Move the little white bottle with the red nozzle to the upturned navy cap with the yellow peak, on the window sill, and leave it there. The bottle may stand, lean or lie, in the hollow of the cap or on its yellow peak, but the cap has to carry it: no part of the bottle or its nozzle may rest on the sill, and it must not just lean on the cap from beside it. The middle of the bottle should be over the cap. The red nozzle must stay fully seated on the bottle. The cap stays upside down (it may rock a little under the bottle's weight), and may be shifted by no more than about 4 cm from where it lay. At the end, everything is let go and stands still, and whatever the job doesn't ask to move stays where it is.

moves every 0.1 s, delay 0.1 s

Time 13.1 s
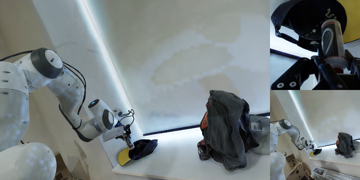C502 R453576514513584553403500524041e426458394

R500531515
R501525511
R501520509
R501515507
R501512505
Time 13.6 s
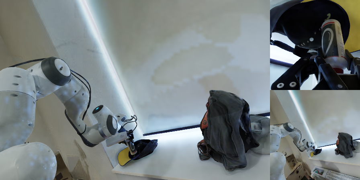C502 R453586518513585551403500524041e426465400

R501509505
R500507504
R500507504
R500507503
R500506503
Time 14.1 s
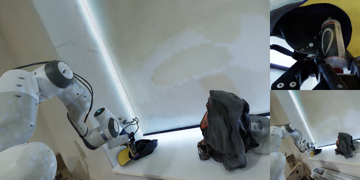C502 R453590518513585552403501524041e427467403

R501506503
R501503503
R500503503
R500503502
R500503502
R500503502
R500503502
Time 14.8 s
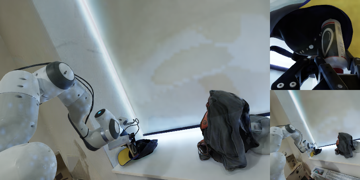C502 R453591519513584552403501524041e427468403

R500503501
R500503500
R499503499
R499503499
R499503499
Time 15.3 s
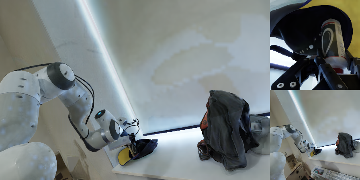C502 R453591519513583554403500524041e427469404

R499503499
R499503498499499501533
R499503498499500501533
R499503498499500501533
R500501499499500501526
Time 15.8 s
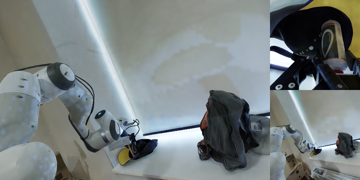C502 R453593519513584553403500524052e427469404

R500495501500500501517
R501492503501500500508
R501492501
R501494499
R500496498
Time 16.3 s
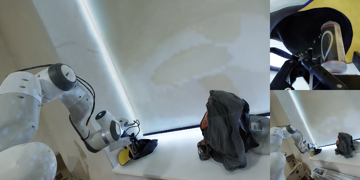C502 R453593520513583554403500524074e427470405

R500497497
R500498497
R500499497
R500499496
R499496493
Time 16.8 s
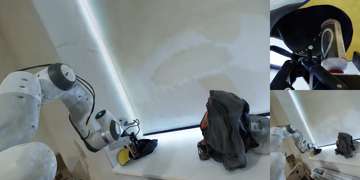C502 R453592520513583554403500524074e427469404

R498491490
R497482485
R496474480
R495464473
R493456466
